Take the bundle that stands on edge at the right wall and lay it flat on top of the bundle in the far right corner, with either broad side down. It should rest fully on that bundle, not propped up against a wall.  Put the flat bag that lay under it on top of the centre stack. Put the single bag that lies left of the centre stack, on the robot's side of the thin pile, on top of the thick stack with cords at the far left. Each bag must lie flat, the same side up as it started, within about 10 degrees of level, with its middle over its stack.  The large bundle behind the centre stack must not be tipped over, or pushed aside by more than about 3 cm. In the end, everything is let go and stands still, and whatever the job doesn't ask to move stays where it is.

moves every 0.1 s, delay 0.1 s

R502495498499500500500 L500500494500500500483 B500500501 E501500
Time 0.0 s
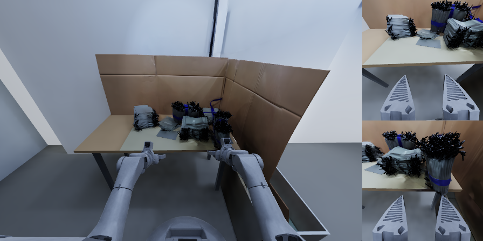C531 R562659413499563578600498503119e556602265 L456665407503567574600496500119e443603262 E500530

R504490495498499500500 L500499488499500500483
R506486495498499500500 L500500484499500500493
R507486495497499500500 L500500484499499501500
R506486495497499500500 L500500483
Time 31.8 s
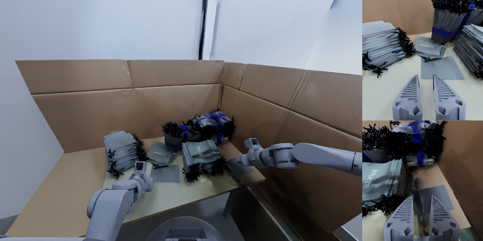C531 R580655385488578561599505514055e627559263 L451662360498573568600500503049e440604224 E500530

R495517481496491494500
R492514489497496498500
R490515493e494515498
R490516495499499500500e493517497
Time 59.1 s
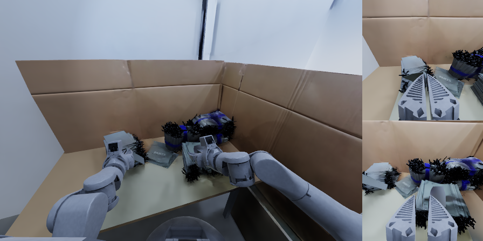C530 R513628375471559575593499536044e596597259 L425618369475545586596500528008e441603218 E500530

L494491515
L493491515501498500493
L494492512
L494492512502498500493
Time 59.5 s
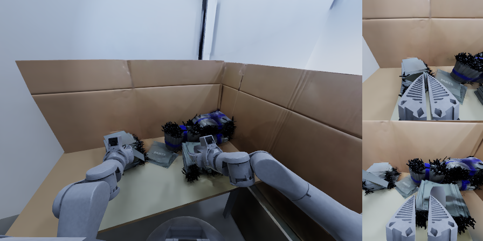C530 R513628375471559575593499536044e596597259 L422616374474545586596500529008e441605224 E500530

L493493513
L492491514501498501493e495503518
L492491514e494502519
L493491515501498500493
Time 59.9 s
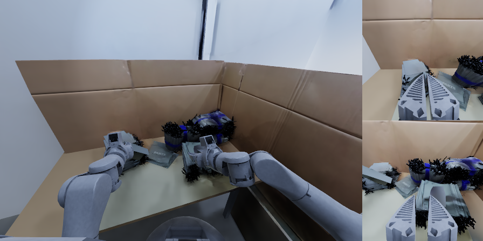C530 R513628375471559575593499536044e596597259 L420614378472544585595500531008e440606230 E500530

L493491515
L494492515501498500493
L495492513
L495492513501499500493
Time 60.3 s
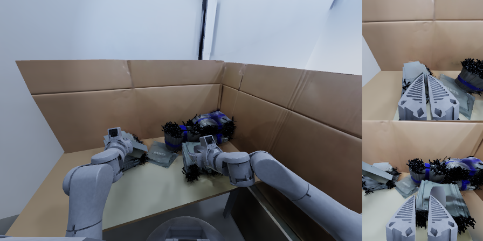C530 R513628375471559575593499536044e596597259 L417612383470543585594500533008e440606237 E500530

L493492513501498500493
L494492514
L493492514501498500493e495499516
L492492514e494499515
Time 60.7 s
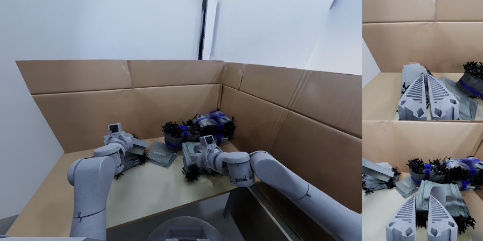C530 R513628375471559575593499536044e596597259 L415610388469543585594499535008e439607244 E500530

L492491515502498501493
L493491515
L494490513
L492491513501498500493
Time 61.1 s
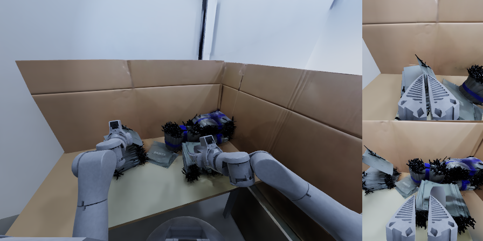C530 R513628375471559575593499536044e596597259 L413609393467542585593499536008e438606248 E500530

L491494513
L489494513
L490494513500498500493
L492494514
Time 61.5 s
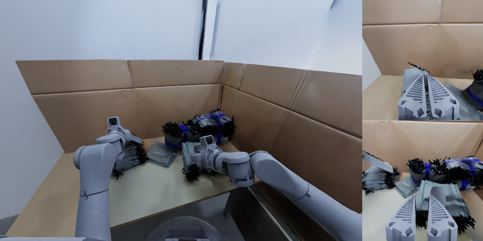C530 R513628375471559575593499536044e596597259 L409608397466542584592499538008e437606254 E500530

L491494514e494496515
L492494511500499501493
L490497508500499500493
L488502505499499499493
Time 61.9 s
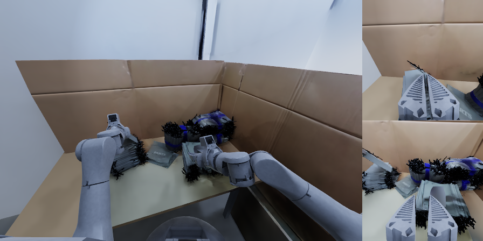C530 R513628375471559575593499536044e596597259 L406607402465543583592500539008e436604259 E500530

L488504505
L490504506498500499493
L489503506
L489502506499500499493
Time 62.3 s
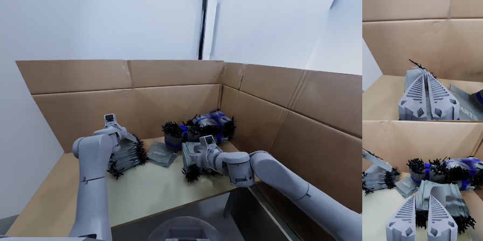C530 R513628375471559575593499536044e596597259 L400610403464546581591500540008e433603261 E500530

L490502505
L491503505499500499493e488496505
L490505504498500499493e486495505
L485504502498500500493
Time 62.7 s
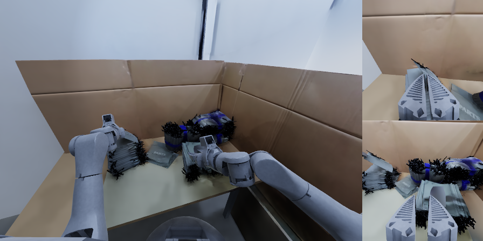C530 R513628375471559575593499536044e596597259 L397612404465548581592499540008e430603262 E500530

L486505501498500500493
L488506502498500499493
L489506503498500499493
L489505503498500499493
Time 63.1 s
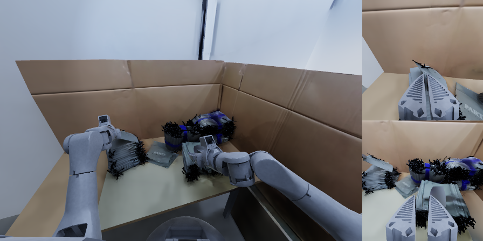C530 R513628375471559575593499536044e596597259 L391616404465551579591500541008e426601264 E500530

L491504503
L492505502498501499493
L491506501
L490507501498500499493
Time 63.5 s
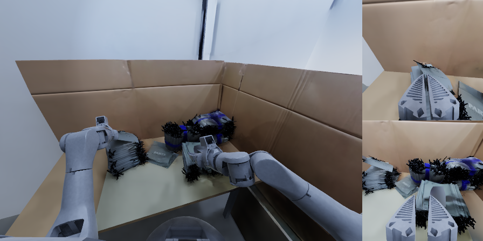C530 R513628375471559575593499536044e596597259 L387619404466554577591500541008e424600265 E500530

L490508501498500498493
L491507502498500498493e485494501
L490507501498500499493e484493500
L487504500
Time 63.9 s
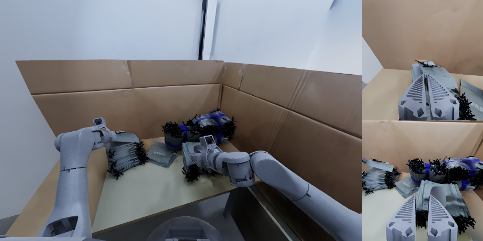C530 R513628375471559575593499536044e596597259 L384624404468558575592499540008e420598265 E500530

L491505500499500500493
L493508499498500499493
L493509499498500499493
L494508500498501499493
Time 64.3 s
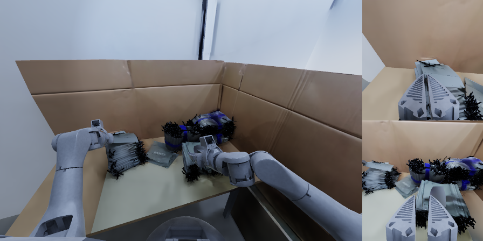C530 R513628375471559575593499536044e596597259 L379628403467560573591500541008e416597265 E500530

L495507500498501499493
L495506499
L497504500499500499493e490495498
L497504500e489494498
